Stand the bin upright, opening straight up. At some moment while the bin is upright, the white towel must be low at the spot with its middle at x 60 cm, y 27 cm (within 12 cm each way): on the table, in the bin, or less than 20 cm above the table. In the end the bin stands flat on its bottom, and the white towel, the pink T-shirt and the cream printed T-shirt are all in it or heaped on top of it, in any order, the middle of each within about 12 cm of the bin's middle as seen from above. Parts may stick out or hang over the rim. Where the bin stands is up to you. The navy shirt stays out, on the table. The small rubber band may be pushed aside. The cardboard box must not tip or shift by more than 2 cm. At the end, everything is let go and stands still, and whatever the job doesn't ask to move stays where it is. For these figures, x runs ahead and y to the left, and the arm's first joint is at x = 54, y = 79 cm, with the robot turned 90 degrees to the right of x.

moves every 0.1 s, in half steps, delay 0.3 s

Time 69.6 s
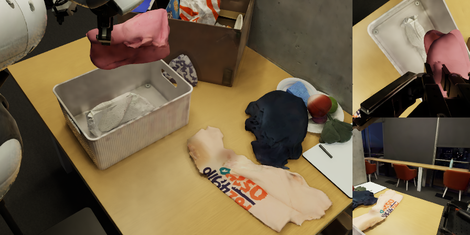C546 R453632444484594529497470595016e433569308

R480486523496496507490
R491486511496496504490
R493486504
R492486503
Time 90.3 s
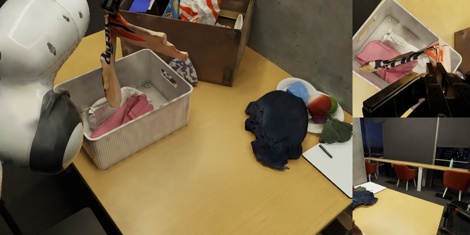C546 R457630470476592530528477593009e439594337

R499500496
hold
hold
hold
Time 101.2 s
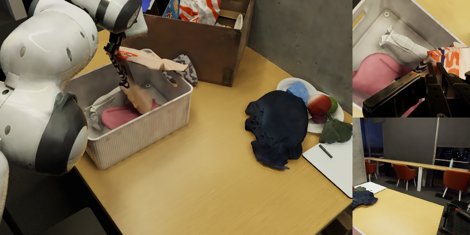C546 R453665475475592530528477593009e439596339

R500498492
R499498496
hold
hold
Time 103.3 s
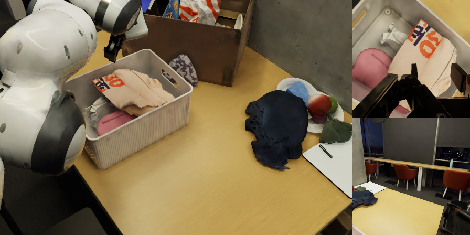C546 R453665473476592530528477593050e439594337

hold
hold
hold
hold
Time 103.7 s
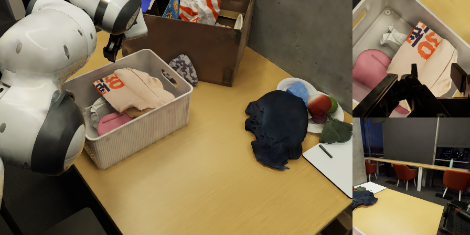C546 R453665473476592530528477593050e439594338

R507476490499500501509
R513450482497500500509
R520420469497500500520
R524398456497500500513
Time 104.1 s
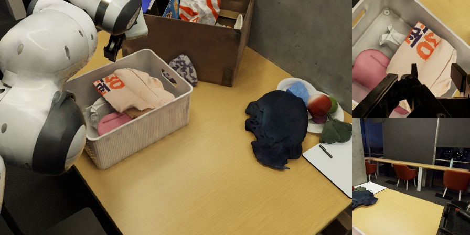C546 R453665474476592530528477593051e439595338

R527388448496500501521
R526388443496500501512
R518406448494500503516
R511426455494500503508
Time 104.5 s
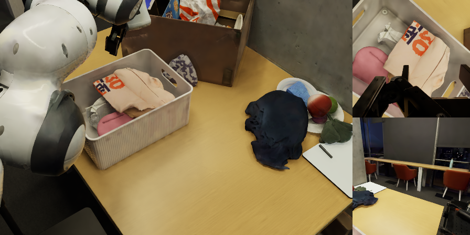C546 R456655473477592531528475593072e439593337

R503456463496500504505
R499480473
R496494476
R494498477
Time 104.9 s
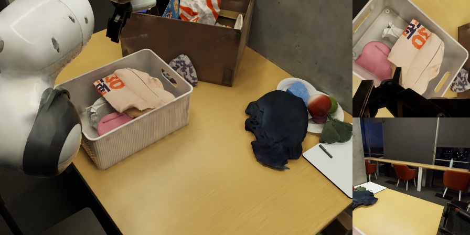C546 R460641469477592531528475593089e440589333

R494498477
R494498477
R496498479
R497496483
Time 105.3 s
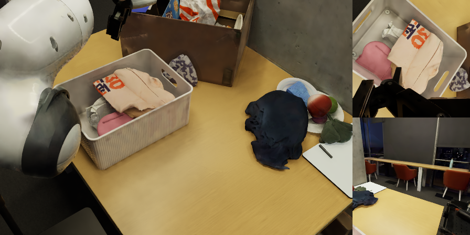C546 R460640468477592532528475593089e440589333

R496496487
R494498492
R494500494
hold
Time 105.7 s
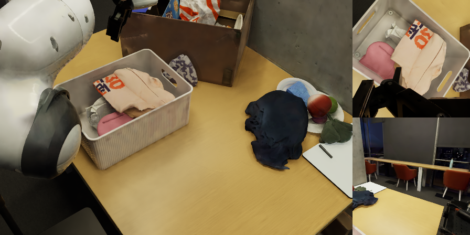C546 R461640466476592530529477593089e440588332

hold
R501502504
R503500506
R503500506
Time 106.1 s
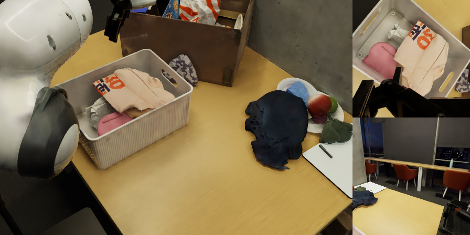C546 R460639465475592529528478593089e440587331

R503500506
R501500507
R501500507
R501500507
R501500507
R501500507
R500500506
R501500504
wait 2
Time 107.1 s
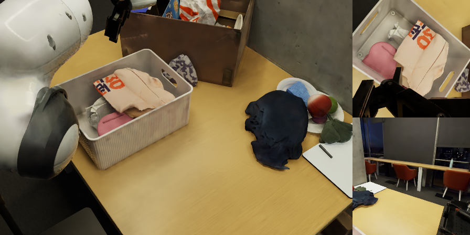C546 R460639465475592530529478593089e440587331

hold
hold
hold
hold
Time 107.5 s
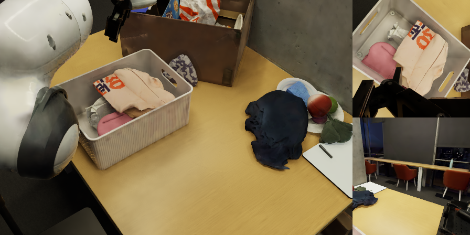C546 R460639465476592530529478593089e440587331

done
